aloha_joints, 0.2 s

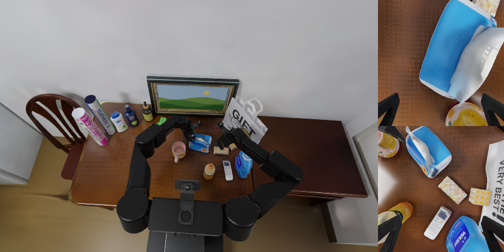R joints -64 49 70 -106 -73 -13 74, 455 -196 261, 26 22 -94, 64 -76 0, 99. L joints 69 -7 -90 37 70 -42 -51, 557 -2 115, 0 -36 -93, -96 -26 10, 99. Camera -87 -4 1350, 50 2 -87, 6 -100 1
[1.204, -0.127, -1.570, 0.652, 1.228, -0.741, -0.887, 0.99, -1.120, 0.862, 1.222, -1.849, -1.276, -0.220, 1.297, 0.99]

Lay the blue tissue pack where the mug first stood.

[1.212, -0.112, -1.591, 0.633, 1.138, -0.789, -0.808, 1.00, -1.120, 0.863, 1.222, -1.849, -1.276, -0.220, 1.297, 1.00]
